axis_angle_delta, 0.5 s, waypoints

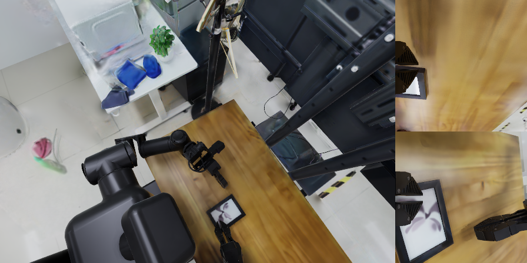R 214 -135 35, 13 66 -74, 98 -20 0, 9. L 326 6 37, 17 -70 -70, 14 -68 72, 7. Camera 178 8 1012, 17 29 -94, 87 -50 0

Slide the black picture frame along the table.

right position: 3.7 9.3 -0.6; rotation: -0.89 0.07 0.46 20.7; gripper: 7.4
left position: 1.6 12.1 5.6; rotation: 0.71 -0.32 0.63 15.6; gripper: 4.3
